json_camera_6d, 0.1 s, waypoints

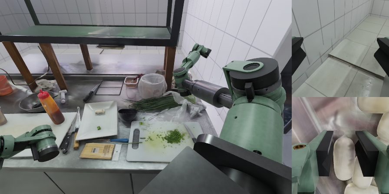R 254 -89 1114, -17 67 72, 57 -53 63, 25. L -623 283 387, -83 50 -23, -51 -52 69, 74. Base. Head -41 37. Camera 631, -1 -80 -60
{"right": {"position": [0.254, -0.089, 1.114], "rotation": [-0.805, -0.519, 0.287, 0.567, -0.531, 0.630], "gripper": 0.025}, "left": {"position": [-0.623, 0.283, 0.387], "rotation": [-0.226, -0.694, -0.683, -0.506, -0.516, 0.691], "gripper": 0.074}, "base": [0.000, 0.000, 0.000], "head": [-0.715, 0.652]}

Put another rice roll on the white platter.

{"right": {"position": [0.253, -0.096, 1.105], "rotation": [-0.800, -0.524, 0.291, 0.574, -0.529, 0.626], "gripper": 0.025}, "left": {"position": [-0.623, 0.283, 0.388], "rotation": [-0.228, -0.694, -0.683, -0.504, -0.517, 0.692], "gripper": 0.075}, "base": [0.000, 0.000, 0.000], "head": [-0.714, 0.652]}
